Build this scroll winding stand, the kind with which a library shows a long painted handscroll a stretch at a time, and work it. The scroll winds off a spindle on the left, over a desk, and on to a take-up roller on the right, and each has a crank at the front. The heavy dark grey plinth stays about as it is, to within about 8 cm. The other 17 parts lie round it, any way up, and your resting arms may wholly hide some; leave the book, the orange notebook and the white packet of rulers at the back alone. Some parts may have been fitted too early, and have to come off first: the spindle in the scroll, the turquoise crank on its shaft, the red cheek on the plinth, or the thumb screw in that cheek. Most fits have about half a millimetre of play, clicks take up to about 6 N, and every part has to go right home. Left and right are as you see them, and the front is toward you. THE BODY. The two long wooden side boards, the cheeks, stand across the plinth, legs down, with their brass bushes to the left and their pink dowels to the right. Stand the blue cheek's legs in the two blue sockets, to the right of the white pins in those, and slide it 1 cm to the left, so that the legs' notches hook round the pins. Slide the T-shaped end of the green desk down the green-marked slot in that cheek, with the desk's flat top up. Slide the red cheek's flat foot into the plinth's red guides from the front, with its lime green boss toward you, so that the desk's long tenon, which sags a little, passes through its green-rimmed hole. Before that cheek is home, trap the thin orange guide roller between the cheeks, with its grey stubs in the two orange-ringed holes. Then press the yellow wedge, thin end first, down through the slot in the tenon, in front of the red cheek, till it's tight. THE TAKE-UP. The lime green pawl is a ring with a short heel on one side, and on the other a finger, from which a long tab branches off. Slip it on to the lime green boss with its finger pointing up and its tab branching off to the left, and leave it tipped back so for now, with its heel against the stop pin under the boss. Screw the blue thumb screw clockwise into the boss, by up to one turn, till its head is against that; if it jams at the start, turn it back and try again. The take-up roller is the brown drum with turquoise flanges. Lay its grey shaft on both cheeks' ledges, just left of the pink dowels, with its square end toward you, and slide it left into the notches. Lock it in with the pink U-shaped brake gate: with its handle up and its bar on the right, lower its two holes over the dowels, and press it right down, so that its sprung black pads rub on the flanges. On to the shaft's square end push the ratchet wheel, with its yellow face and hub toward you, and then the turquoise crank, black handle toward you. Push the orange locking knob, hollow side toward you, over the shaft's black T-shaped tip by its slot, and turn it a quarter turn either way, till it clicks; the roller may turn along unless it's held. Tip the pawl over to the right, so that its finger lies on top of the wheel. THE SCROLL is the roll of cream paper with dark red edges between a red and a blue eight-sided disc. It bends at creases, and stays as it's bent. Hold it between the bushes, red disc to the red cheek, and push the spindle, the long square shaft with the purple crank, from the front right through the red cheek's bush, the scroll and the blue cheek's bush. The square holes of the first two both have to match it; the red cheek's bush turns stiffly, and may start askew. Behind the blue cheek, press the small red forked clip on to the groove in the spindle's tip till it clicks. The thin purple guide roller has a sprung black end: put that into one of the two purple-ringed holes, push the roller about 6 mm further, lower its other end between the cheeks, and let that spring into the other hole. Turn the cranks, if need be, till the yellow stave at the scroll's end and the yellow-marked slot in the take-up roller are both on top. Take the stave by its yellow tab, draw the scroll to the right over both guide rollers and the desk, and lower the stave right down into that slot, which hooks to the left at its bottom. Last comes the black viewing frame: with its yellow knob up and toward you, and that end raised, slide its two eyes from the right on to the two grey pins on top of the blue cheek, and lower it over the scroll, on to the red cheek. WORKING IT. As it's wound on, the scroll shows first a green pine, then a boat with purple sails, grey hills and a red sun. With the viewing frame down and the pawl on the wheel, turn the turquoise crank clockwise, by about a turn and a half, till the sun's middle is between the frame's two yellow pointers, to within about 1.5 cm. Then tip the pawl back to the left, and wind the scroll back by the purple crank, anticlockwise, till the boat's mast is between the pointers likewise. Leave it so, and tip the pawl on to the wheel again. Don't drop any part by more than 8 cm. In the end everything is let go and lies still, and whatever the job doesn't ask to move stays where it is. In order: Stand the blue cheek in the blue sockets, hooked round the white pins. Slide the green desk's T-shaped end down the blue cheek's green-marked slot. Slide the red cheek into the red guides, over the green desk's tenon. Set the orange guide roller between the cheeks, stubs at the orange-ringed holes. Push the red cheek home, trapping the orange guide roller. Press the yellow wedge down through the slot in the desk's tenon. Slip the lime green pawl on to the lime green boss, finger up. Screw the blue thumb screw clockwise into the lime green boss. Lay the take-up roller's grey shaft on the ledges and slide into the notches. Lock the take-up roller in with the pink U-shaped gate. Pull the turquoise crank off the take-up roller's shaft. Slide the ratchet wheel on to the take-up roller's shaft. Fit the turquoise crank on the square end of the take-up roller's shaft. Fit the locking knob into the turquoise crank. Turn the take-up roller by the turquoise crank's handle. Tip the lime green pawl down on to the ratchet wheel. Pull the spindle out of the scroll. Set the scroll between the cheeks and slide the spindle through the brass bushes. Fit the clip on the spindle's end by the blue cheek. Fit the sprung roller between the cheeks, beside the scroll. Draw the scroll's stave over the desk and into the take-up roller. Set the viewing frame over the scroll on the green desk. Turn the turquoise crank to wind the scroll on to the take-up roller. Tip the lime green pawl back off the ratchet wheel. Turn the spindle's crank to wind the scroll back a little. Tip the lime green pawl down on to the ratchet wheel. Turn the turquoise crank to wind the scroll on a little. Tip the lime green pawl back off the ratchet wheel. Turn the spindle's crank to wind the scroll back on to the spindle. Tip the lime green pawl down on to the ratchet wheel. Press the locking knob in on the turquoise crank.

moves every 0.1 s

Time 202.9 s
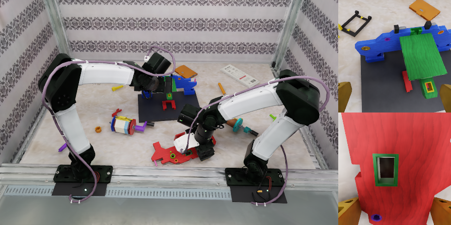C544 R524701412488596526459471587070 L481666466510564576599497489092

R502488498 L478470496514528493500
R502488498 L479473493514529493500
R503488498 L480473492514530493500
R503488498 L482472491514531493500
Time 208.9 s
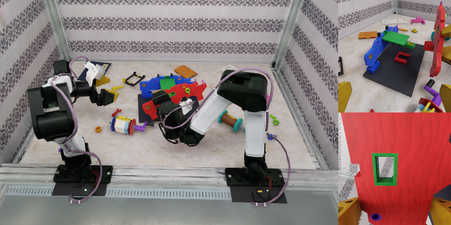C544 R491668447479507597532595500070 L444659452583529547549500413092

R500493510502507518490
R500494509502507518490
R501494508502506517490
R502494508502506516490
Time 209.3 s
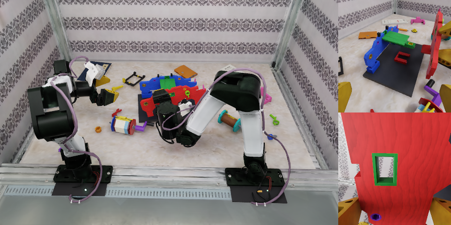C544 R490668448482504598517598499070 L444659452583529547549500413092

R502495508502505515490
R501496508502505514490
R501499509502505511490
R500501510502504509490
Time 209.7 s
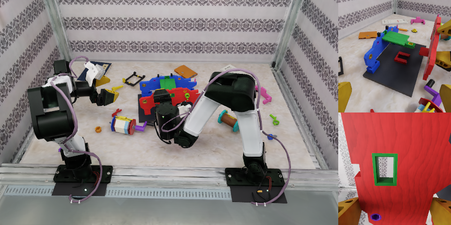C544 R490669450485502599507600499070 L444659452583529547549500413092

R500504510502503506490
R501506510501503504490
R502508509501502503490
R501508508501502503490
